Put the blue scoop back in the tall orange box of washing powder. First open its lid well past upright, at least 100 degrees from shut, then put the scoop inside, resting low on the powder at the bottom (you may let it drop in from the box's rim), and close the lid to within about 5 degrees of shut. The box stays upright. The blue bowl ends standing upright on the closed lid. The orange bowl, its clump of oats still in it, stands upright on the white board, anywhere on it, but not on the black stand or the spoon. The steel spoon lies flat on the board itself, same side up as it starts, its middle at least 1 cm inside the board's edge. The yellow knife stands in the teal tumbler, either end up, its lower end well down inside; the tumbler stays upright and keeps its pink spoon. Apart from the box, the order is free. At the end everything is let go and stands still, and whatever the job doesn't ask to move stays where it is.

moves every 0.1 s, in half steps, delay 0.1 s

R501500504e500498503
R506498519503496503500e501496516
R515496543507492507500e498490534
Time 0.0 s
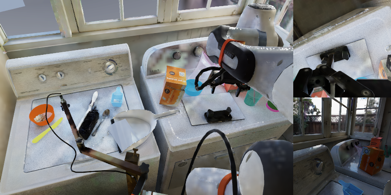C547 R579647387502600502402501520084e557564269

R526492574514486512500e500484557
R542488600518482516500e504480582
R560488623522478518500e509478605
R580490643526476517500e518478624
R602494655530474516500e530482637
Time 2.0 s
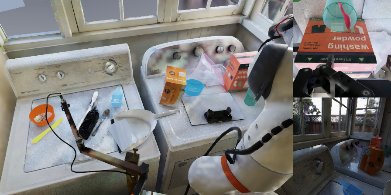C547 R647653441493586551401499487084e578567319

R503490516
R504492513
R505496509
R504500504
R504500502
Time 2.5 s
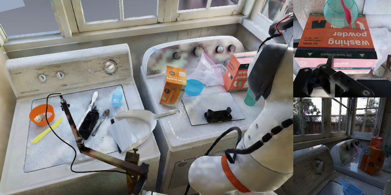C547 R647652443493585553401500487084e579567320

hold
hold
hold
hold
R498518510504500502460
R499536520508500500460
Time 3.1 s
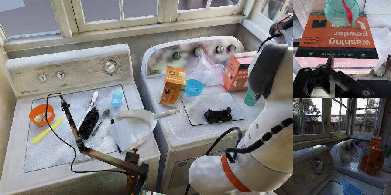C547 R647652443493584554401500487081e580568321

R501560534515498502460
R502582538518498502460
R502582536515500502460
R504584534517500501460
R501576534517500501460
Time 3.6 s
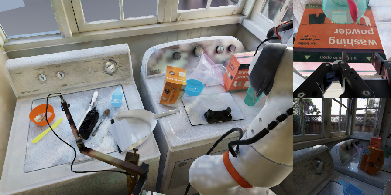C547 R648663450491578562401499486038e583571326

R501564534517500501467
R503544524511500501477
R503532527510498499486
R504522529510498499500
R503520530510498499500
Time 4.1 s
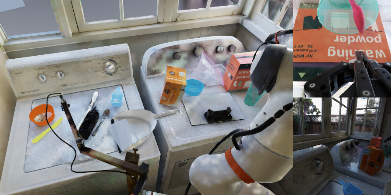C547 R648674455490572569401499486000e588575332

R502514523507500499500
R502512520
R500508521
R499504520
R499504523
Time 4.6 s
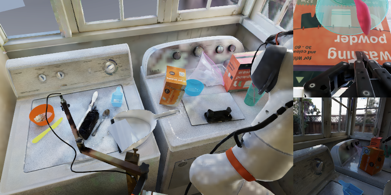C547 R648676459489570571401499486000e590578334

R499504523
R497504524
R498502518
R496502514
R497502508
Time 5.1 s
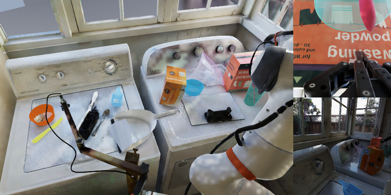C547 R648677462489569572401499486000e591579336

R497502506
R497502506
R497500506
R496500504
hold
R498494504
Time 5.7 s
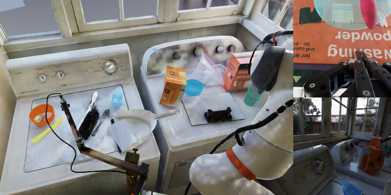C547 R648677463490569572401500486000e591579336

R497486506
R498476507
R498466507
R498450504
R499438499
